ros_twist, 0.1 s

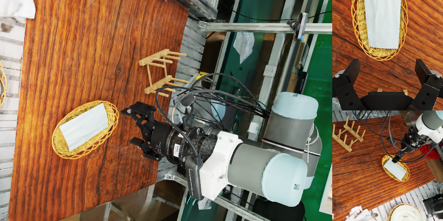R 585 60 176, -3 5 -100, 50 -86 -6, 87. Camera 988 -68 578, -80 12 -58, -59 -20 78

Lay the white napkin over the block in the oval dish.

finished: true
